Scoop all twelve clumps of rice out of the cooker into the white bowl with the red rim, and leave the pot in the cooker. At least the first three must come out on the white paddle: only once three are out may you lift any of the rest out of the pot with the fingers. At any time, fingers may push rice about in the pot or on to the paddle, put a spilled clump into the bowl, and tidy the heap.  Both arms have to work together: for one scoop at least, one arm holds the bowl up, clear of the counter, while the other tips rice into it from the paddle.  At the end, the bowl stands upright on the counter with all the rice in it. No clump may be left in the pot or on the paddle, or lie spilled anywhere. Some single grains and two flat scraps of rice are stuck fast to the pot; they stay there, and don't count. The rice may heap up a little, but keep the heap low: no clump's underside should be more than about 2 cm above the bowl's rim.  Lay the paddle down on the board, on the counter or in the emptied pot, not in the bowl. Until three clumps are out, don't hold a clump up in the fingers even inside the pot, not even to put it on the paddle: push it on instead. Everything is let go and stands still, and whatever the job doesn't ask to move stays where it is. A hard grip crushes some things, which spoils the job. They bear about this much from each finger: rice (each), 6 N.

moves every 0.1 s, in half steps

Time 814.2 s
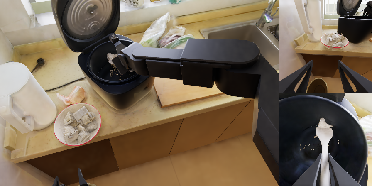C557 R485657386478584549580487559016e558587329 L444674284466524591594501535068e477663165

hold
hold
R494502500504506501490
R488502499507512504490
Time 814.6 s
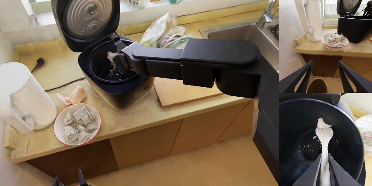C557 R486656387479582553582486555016e558587329 L444674284466524591594501535068e477663165

R480508490503508503490
R475514480499502502490
R479514479499502502490
R483512480501500502490
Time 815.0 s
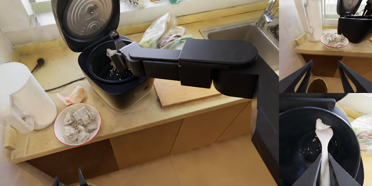C557 R485654387480580556585486551016e557587329 L444674284466524591594501535068e477663165

R485512481503498503490
R487512482503498503490
R490512483503498503490
R494514484503498503490
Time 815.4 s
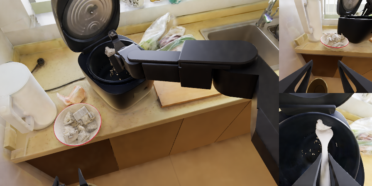C557 R483652387478577560585485550016e557587329 L444674284466524591594501535068e477663165

R499516487505498504490
R503514488503500503490
R503516488503500503490
R503516488503500503490
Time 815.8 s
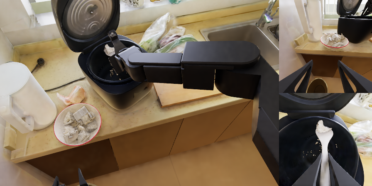C557 R482650386475572564585485550016e559588329 L444674284466524591594501535068e477663165

R505518491505500504490
R505522489
R500500500500500500490
R500500500
